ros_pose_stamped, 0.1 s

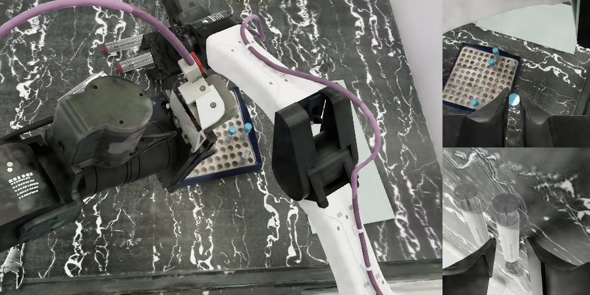R 518 70 22, 44 31 -84, -75 -38 -54, 36. L 241 -34 228, 48 -79 -38, -85 -52 0, 14. Camera 23 15 703, 41 -13 -90, 1 -99 14
right_pose: {position: {x: 0.5184, y: 0.0702, z: 0.0219}, orientation: {x: -0.824, y: 0.491, z: -0.114, w: 0.259}}
right_gripper: {position: 0.0364}
left_pose: {position: {x: 0.2409, y: -0.0338, z: 0.2278}, orientation: {x: 0.726, y: -0.407, z: 0.485, w: 0.270}}
left_gripper: {position: 0.0138}

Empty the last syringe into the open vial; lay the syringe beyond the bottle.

right_pose: {position: {x: 0.5210, y: 0.0723, z: 0.0496}, orientation: {x: -0.821, y: 0.483, z: -0.126, w: 0.279}}
left_pose: {position: {x: 0.2409, y: -0.0338, z: 0.2278}, orientation: {x: 0.726, y: -0.407, z: 0.484, w: 0.270}}
left_gripper: {position: 0.0000}
